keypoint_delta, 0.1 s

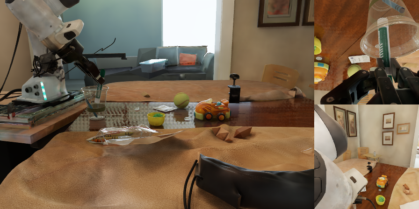R -201 134 858, 52 75 41, -59 -4 81, 17. Camera 273, 0 25 97, 100 1 0

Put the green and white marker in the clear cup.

R501507500495499508516501481
